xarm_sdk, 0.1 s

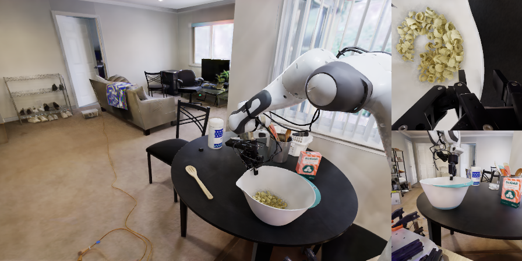R 555 32 142, -30 -7 -95, 92 23 -31, 39. Camera -98 523 706, 87 -26 -41, -29 -96 1
arm.set_servo_cartesian([554.5, 31.7, 142.1, -162.2, -0.1, 103.7])
arm.set_gripper_position(377)

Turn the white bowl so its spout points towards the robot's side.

arm.set_servo_cartesian([550.8, 30.6, 133.8, -163.2, 0.0, 103.7])
arm.set_gripper_position(4)
